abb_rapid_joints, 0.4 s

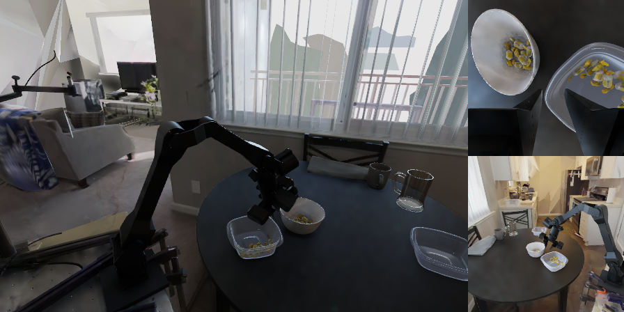R joints -7 117 81 -34 -6 71, 452 -40 117, 35 6 -94, -91 -21 -35, 30. Camera -36 -511 617, 52 75 -41, 83 -56 0
MoveAbsJ [-7.4,116.8,80.7,-34.0,-5.7,70.8], vmax, fine, tool0;
g_MoveTo 29.8;

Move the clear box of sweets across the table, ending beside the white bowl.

MoveAbsJ [2.0,99.7,55.9,-23.1,4.0,93.9], vmax, fine, tool0;
g_MoveTo 29.6;
